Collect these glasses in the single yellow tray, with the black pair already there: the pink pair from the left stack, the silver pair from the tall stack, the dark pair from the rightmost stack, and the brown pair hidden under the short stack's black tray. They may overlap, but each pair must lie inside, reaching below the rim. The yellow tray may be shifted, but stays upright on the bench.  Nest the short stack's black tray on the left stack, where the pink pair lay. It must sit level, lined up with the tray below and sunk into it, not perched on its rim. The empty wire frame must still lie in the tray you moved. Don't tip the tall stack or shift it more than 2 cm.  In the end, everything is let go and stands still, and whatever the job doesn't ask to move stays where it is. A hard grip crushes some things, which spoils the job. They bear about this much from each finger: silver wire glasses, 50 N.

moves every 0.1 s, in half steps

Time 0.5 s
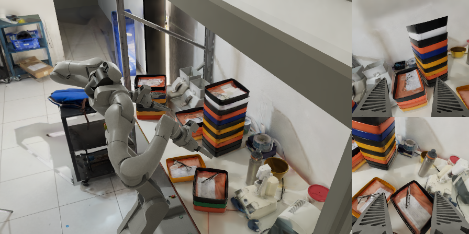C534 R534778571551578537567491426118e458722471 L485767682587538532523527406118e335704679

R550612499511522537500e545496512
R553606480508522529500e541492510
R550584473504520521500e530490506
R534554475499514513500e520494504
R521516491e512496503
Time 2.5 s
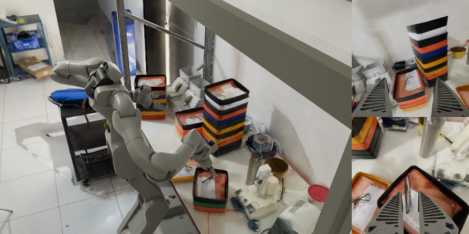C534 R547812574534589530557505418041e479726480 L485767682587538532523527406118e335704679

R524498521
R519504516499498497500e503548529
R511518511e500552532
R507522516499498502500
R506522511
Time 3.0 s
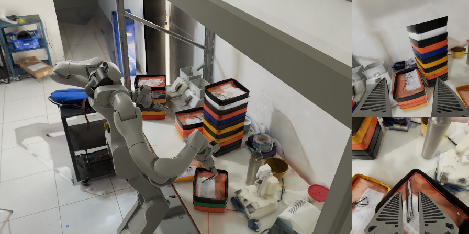C534 R550815578534589529558504419041e480736486 L485767682587538532523527406118e335704679

R511516509498498499500
R508516507
R509512506
R505512504
R501514503
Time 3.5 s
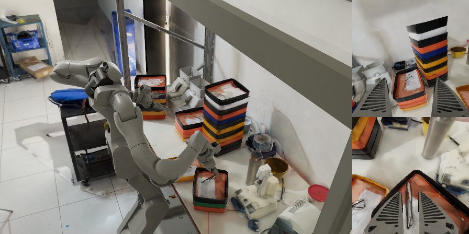C534 R551819579534590529559504419041e480739489 L485767682587538532523527406118e335704679

R502514501
R502512501
R500512500
R500510500
R500510500e506496500
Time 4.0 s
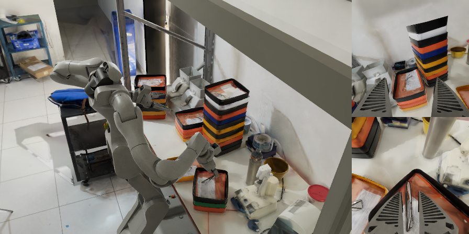C534 R551822580534590529559504419041e480740490 L485767682587538532523527406118e335704679

R500510500e506496500
R507504499
R504506500
R502506501
R501506503
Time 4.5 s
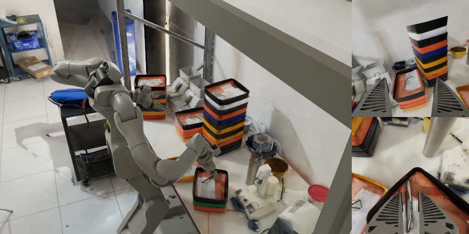C534 R551823579534590529559503419041e480740490 L485767682587538532523527406118e335704679

R502506501
R504506501
R502506501
R502504501
R502504501
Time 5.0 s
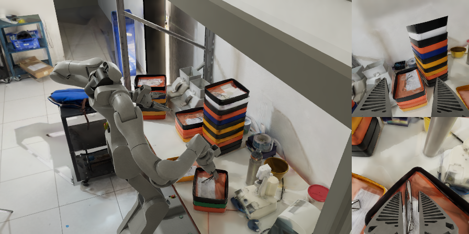C534 R552824580534590529559503419041e480740490 L485767682587538532523527406118e335704679

R502506501
R501506503
R502506501
R502504501e506494500
Re508494501
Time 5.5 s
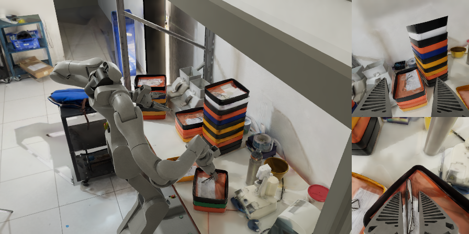C534 R551826580534590528559503419041e480741490 L485767682587538532523527406118e335704679

R506498500
R501498503
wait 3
R500500500498500499495
R500500500497500501495
R499500502499500502492
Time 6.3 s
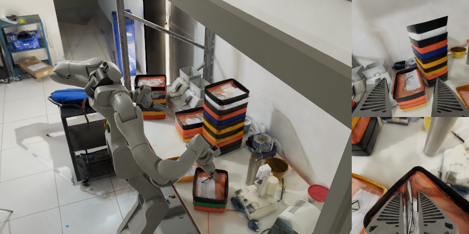C534 R552826580534590528559503419035e480741490 L485767682587538532523527406118e335704679

R501500498500500500492
R498500499500500500492
R501500498500500500492
R503500499500500500492
R503500499500500500492
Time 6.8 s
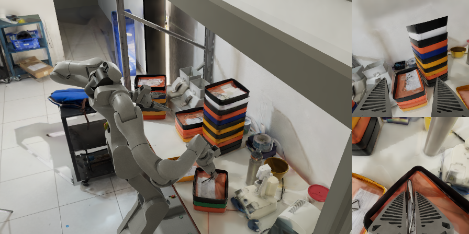C534 R552826580533590528559503419019e480740490 L485767682587538532523527406118e335704679

R503500499500500500492
R502500501500500500492
R500500500500500500493
R500500500500500500495
R500500500500500500495
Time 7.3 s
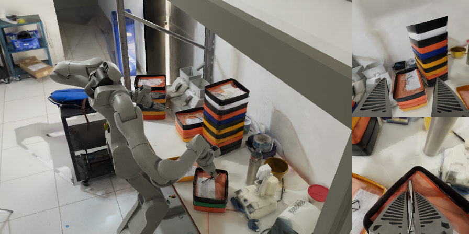C534 R552826580533590528559504419016e480740490 L485767682587538532523527406118e335704679

R500488500502500501506
R500476500506500502500
R496472500509500506500
R492474499509500506500
R494480500507500503500
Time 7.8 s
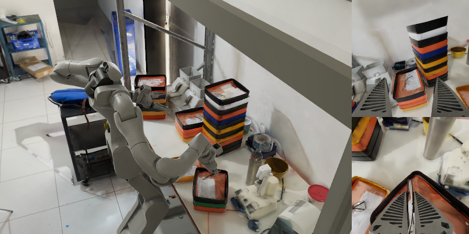C534 R553819580532589533559509420016e481736487 L485767682587538532523527406118e335704679

R492482503512500507500
R491478507522502511500e481490482
R495480502520502510500e477498487
R478498502518502514500
R481490510521502513500
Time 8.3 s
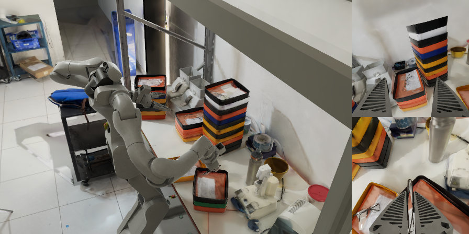C534 R552812583526584548557527423016e478733483 L485767682587538532523527406118e335704679

R488490508519502512500
R490500503510500508500e488516504
Re491518507
R490506503
R494504500
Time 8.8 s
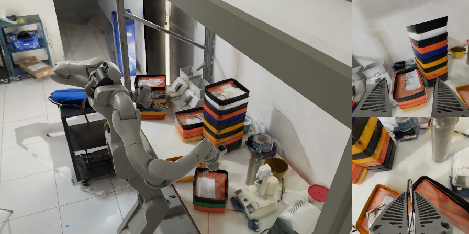C534 R551811583523581554556534424016e476735484 L485767682587538532523527406118e335704679

R496504500
R496502500
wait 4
R494500510493496501500
R487500521485490505500
R496486531484488502500
R514478525490492498500
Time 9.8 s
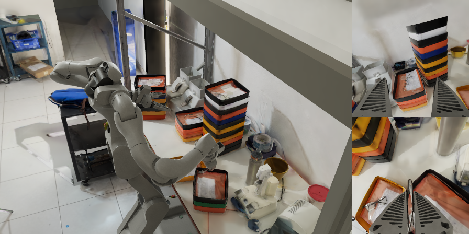C534 R547814585516587547558530424016e482737488 L485767682587538532523527406118e335704679

R511480526491492501500
R498490525486490503500
R502484533485488500500e561490546
R508482529489490500500e554478532
R517474526490492498500
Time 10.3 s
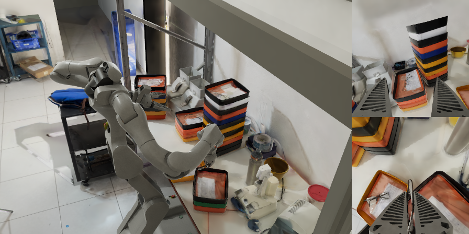C534 R544813591509593536565522427015e495736499 L485767682587538532523527406118e335704679

R508480527487490499500
R499484534487486501500
R502484531488488502500e551470540
R504484532489490500500e550462537
R515474532490490498500
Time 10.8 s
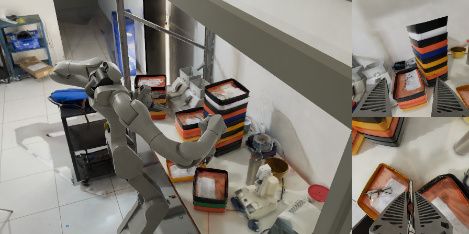C534 R540814596502597525571516432015e505733509 L485767682587538532523527406118e335704679

R507478535489488500500
R500486532489488500500
R500488532489486500500e540462546
R504486534491486501500
R504482538492486499500
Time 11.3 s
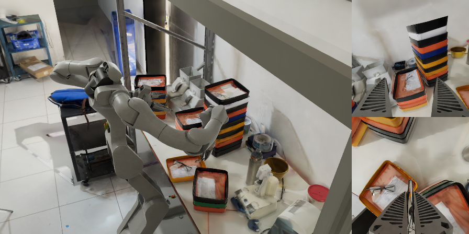C534 R538812602497599515578511439015e514727522 L485767682587538532523527406118e335704679

R496490531491486501500
R498490532494484500500
R496496531494482500500e521470549
R492502529494480500500e520468551
R502492531496482499500
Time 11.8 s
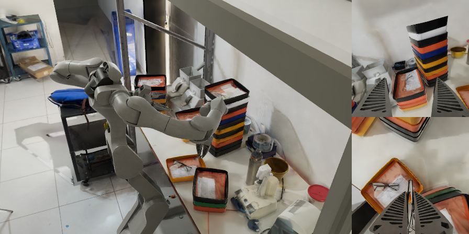C534 R535813610494600506587509452015e519721536 L485767682587538532523527406118e335704679

R497500529499480497500
R492510525501478498500
R493508527501478498500
R497500523501484498500
R497504523505482498500
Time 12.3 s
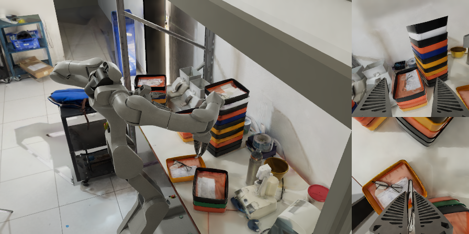C534 R533815615493600506594508467015e521717542 L485767682587538532523527406118e335704679

R498514521510478497500
R491516518510476497500
R488520514512476498500e503488471
R488524514515476500500e508476460
R505510519516482498500
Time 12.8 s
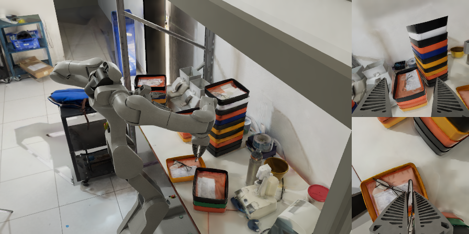C534 R530821619492599514599509489015e521716537 L485767682587538532523527406118e335704679

R508510518517482496500
R503518514519480497500
R499516513518482499500e499486459
R502516512518482499500e497488460
R507516514519480495500
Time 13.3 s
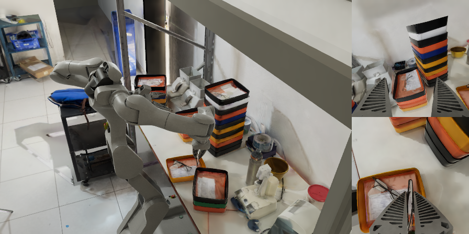C534 R530827621491596527599507507015e520714527 L485767682587538532523527406118e335704679

R503518510517484496500
R500520506515484500500
R499524504515484500500
R499522502513486499500
R497520501511488500500
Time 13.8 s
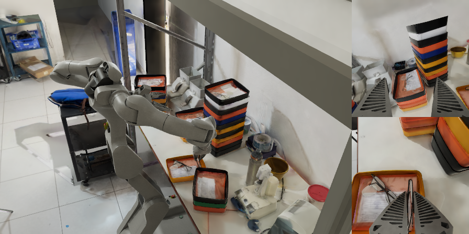C534 R530832623488592538598504522015e518716520 L485767682587538532523527406118e335704679

R499512502508494501500
R500512500
R500516500503498499500
R500516500
R499514502503496499500
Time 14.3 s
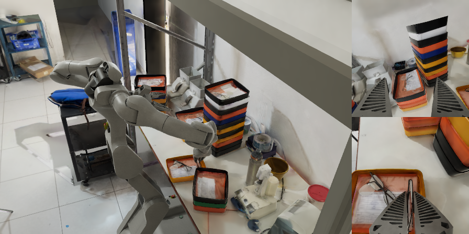C534 R530835623487591540597503524015e517718519 L485767682587538532523527406118e335704679

R499514502
R497512501
R497512501
R497510501502498501500
R498510499
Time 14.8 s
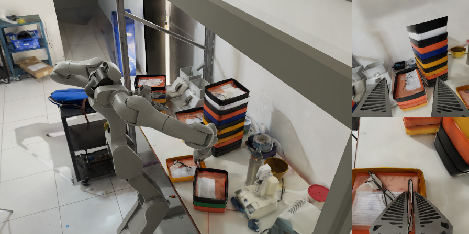C534 R530837623486590541597503525015e516719519 L485767682587538532523527406118e335704679

R500508500503498499500
R500508500
R500508500
R500508500500498500500
R500506500
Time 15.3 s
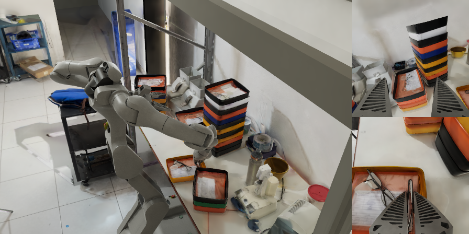C534 R530839623486590541596503526015e516720519 L485767682587538532523527406118e335704679

R499506502
R499508502503498499500
R497508501
R498506499
R503506499
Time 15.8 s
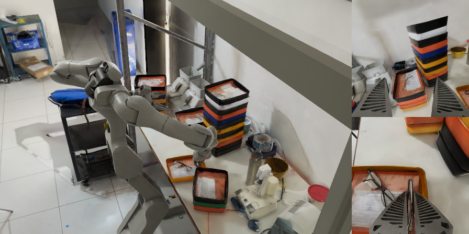C534 R530840623486590542596503527015e515721519 L485767682587538532523527406118e335704679

R502506501
R500508500501498498500
R499506502
hold
hold
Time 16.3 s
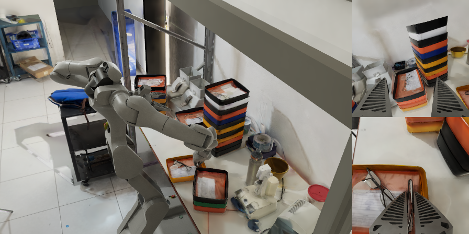C534 R530841623486590542596502527015e515721519 L485767682587538532523527406118e335704679

hold
hold
hold
hold
R500500500500498500516
R500500500500498500516
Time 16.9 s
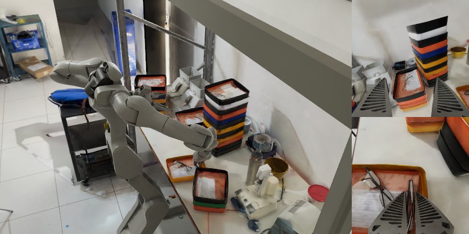C534 R530841623486590542596502528023e515721519 L485767682587538532523527406118e335704679

R500500500501500503511
hold
hold
hold
hold
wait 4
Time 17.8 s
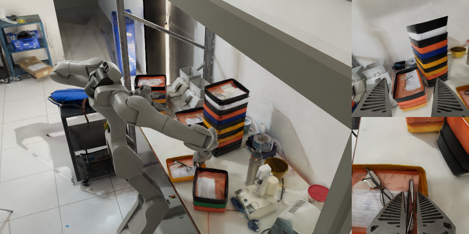C534 R530841623485589543596502528029e515721519 L485767682587538532523527406118e335704679

R500486500
R500474500
R504478501
R506478500
R504472500501498503500
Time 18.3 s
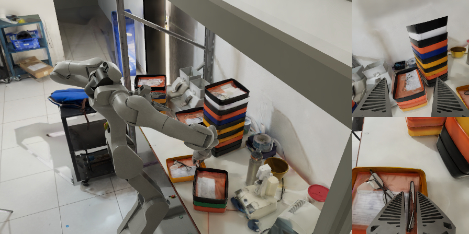C534 R529838623485589543596503528029e516720518 L485767682587538532523527406118e335704679

R509468499504496506500
R512468503506496507500
R514480502
R512492503
R506496500
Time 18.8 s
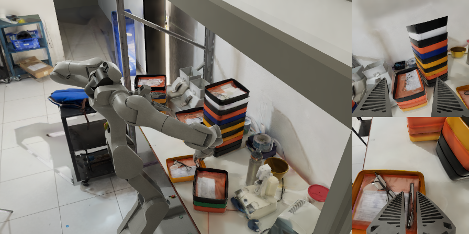C534 R530833623480587545595507530029e516718517 L485767682587538532523527406118e335704679

R506496502
R506496502
R506498502
R504498501
hold
R527484481501502498500e500486485
R584444426503504497500e494454450
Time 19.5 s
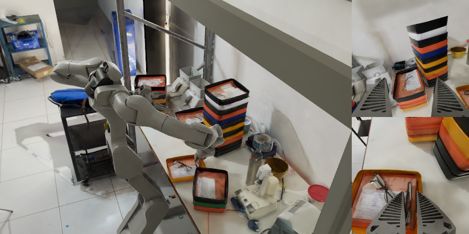C534 R534830619480587545595506531029e515715514 L485767682587538532523527406118e335704679

R639392360506506496500e482420411
R662344317509508493500e461406389
R637328311515508491500e439418389
R587348337516506493500e432444408
R545398395513504494500e450472443
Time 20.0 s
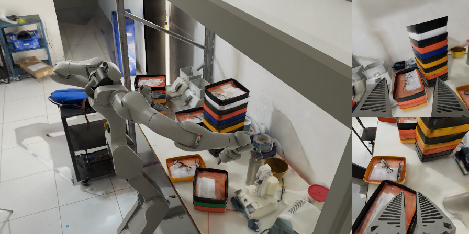C534 R560797579484583553596501528029e505699492 L485767682587538532523527406118e335704679

R520454456506502496500e476490475
R506486490
hold
hold
hold
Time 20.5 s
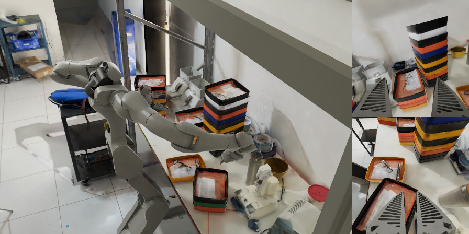C534 R562793575485582555596499528029e503697489 L485767682587538532523527406118e334704678

L491506529496500505460
L484512556492500510460
L475524568488498513460e467490448
L472524570488498513460e470506445
L471516577490496513466
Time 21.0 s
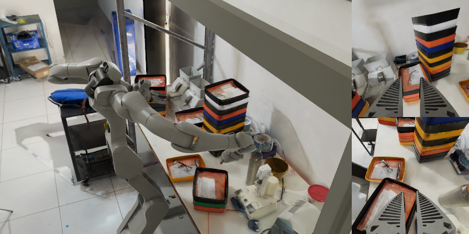C534 R562793575485582555596499528029e503697489 L481769696583547528520521404037e329701671

L472514575490496513488
L483510543493498508500e495522481
L483508543493498508500e497528481
L477502562492498510500
L473504571491498511500
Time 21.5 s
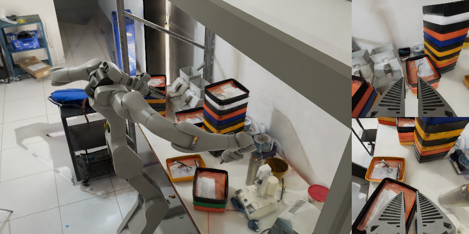C534 R562793575485582555596499527029e503697489 L476771709579555526520517403031e329703668

L484506541494500509500
L482504540496500509500e507514509
L474500554494502510500e509510515
L470498568491500511500
L483500543494500509500
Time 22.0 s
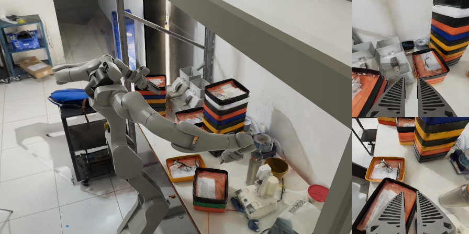C534 R562793575485582555596499527029e503697489 L470771723574564522518513403031e331702673

L482498540496500509500
L473494552494500510500
L466494562493500512500
L479500537494502509500e513496520
L478498534496502509500e513496520
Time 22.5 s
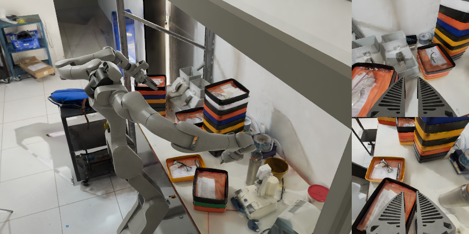C534 R562793575485582555596499527029e503697489 L464769735568571518516510402031e334697680

L470486553497500512500
L465484566497500514500
L476496538496502509500
L476498538498502510500
L469488554499502513500e522482526
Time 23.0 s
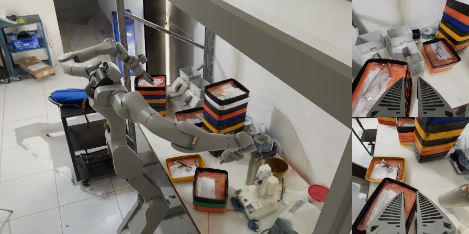C534 R562793575485582555596499527029e503697489 L457766747562577516514509401031e338691686

L464486563498502514500e527482530
L480490539497500507500
L480490539499500508500
L468488552499502513500
L468488554499504513500e528484526
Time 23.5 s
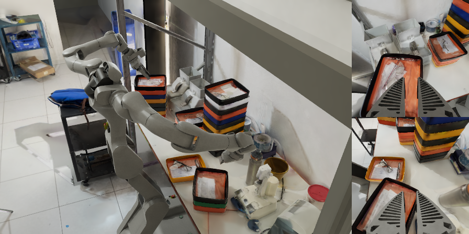C534 R562793575485582555596499527029e503697489 L449762760554583514512509401031e344685691

L479494537499502508500e522504520
L488492530498502506500
L485496531500502506500
L486498529501502507500
L489498522e514506512
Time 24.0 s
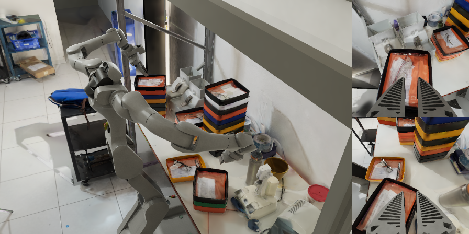C534 R562793575485582555596499527029e503697489 L445761767550586513510509401031e348684695

L491498518500502504500e513512510
L496494516
L497496512499500502500
L496498511
L496498511501500503500
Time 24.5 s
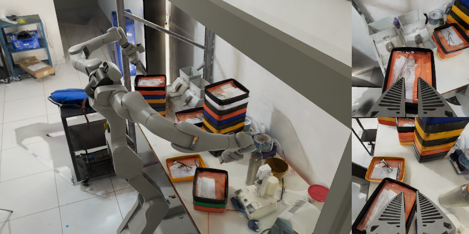C534 R562793575485582555596499527029e503697489 L444760770547587512509509401031e351684697

L494500510
L494500510501502503500
L497498507
L499498504
L499500502
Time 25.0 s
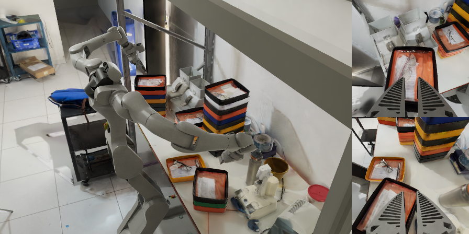C534 R562793575485582555596499527029e503697489 L443760772546588512508510401031e352683698

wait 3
L523514512498504499500
L551528518498510499500
L545516512499510497500
L549514511499510497500
L558526512497512497500
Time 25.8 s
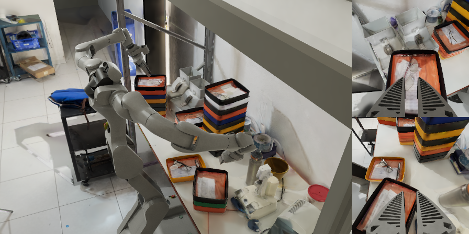C534 R562793575485582555596499527029e503697489 L452767775547588508501508400031e360683703

L548516509497510497500
L541516510499508497500
L542526508499508497500e539510516
L539526509500508496500e537510515
L532500511500504494500
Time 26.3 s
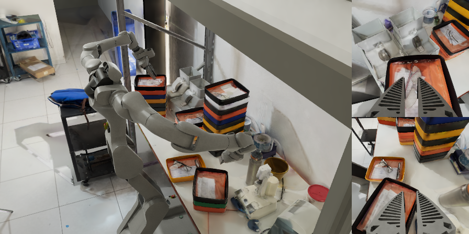C534 R562793575485582555596499527029e503697489 L460773778549587503494507400031e370684707

L517508505
L511518500
L507520499
L507516499
L506512500
